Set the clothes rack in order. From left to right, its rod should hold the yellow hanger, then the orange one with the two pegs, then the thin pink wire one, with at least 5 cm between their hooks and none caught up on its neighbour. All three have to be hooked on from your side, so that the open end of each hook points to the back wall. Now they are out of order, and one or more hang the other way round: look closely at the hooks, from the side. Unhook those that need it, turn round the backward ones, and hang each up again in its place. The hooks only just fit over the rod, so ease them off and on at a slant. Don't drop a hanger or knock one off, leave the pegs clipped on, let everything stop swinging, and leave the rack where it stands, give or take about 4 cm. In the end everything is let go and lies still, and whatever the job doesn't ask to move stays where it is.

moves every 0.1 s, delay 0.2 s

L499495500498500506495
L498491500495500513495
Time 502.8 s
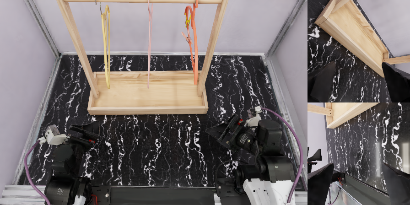C558 R556696339444546569561579497086 L442698345497520598557420518087

L500480501492503519486
L501465501493505523489
L502456503495506524481
L505457503495507525488
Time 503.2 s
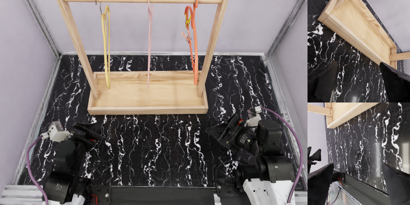C558 R556696339444546569561579497086 L444696345499530595567430522072

L508460503495508525482
L507462504494507525489
L505462505495507524484
L505462505495507524491
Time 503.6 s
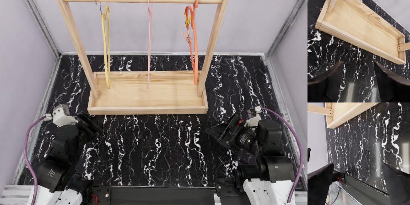C558 R556696339444546569561579497086 L449684347504537593583448517051

L507463504495508524493
L509463503495509525500
L510464502496509525500
L510465502496509525500
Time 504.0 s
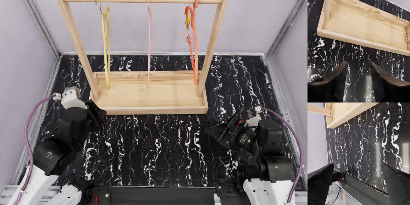C558 R556696339444546569561579497086 L455673349506544590594467510042

L511464503497510524500
L511462505498510523500
L510463508500508517500
L510465510502505512500
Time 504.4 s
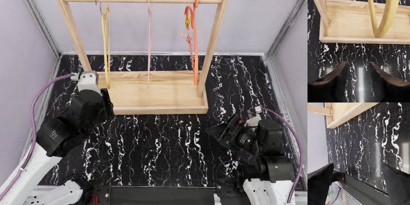C558 R556696339444546569561579497086 L463663353507550586599489498042

L502474505503502506500
L497482500503500504500
L493490498502499503500
L492491497502499502500
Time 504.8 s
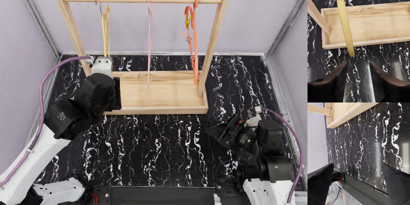C558 R556696339444546569561579497086 L467657356508552585600497493042

L493489498503499501500
L494488499503499500500
L495489499503499500500
L496492499
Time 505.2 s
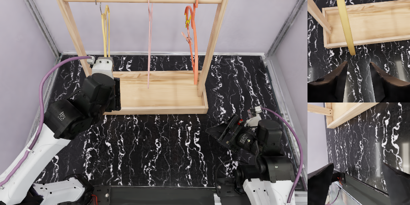C558 R556696339444546569561579497086 L467656355507552585600499492042

L497496499
L498499499
hold
hold
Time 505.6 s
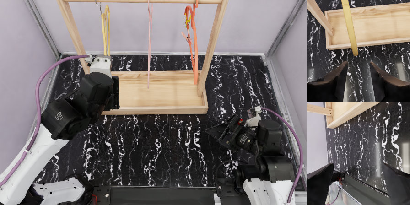C558 R556696339444546569561579497086 L466655355506551586600499493042

hold
hold
hold
hold
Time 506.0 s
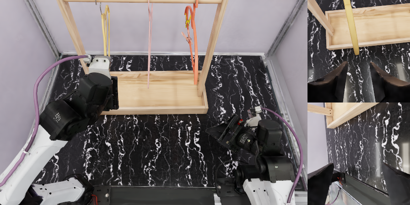C558 R556696339444546569561579497086 L465654355507550586600499493042

L499500508498497501500
L498498516497494502500
L498498528497491502500
L496501535496489502500
L495504528497491502500
L495503524497492501494
L495501520498493500494
